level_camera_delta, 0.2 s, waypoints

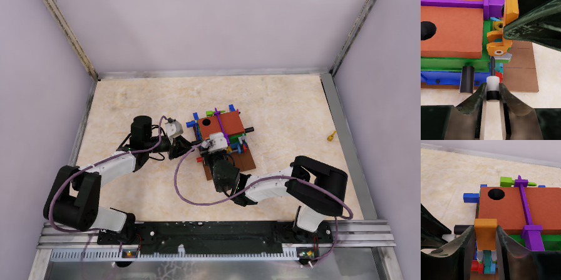R -30 779 439, -26 1 97, 97 -1 26, 23. L -96 822 440, 93 27 24, 27 -7 -96, 15. Camera 945, -3 87 49, 100 3 0

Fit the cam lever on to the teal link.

R500500500500500500477 L496498492502503499485
